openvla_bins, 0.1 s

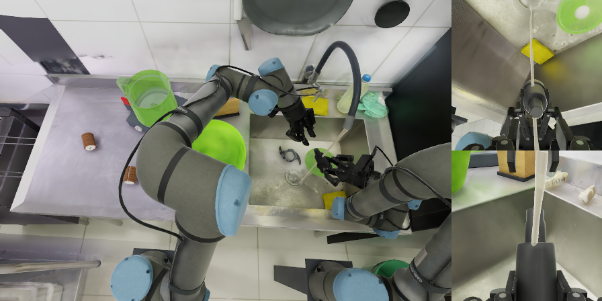R 377 46 988, -68 -34 65, 64 -71 30, 38. L 304 -43 929, 54 69 48, 64 -71 30, 40. Camera 1223, 0 -39 -92

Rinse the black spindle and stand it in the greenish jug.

128 128 128 128 128 128 0 133 135 132 128 128 128 116
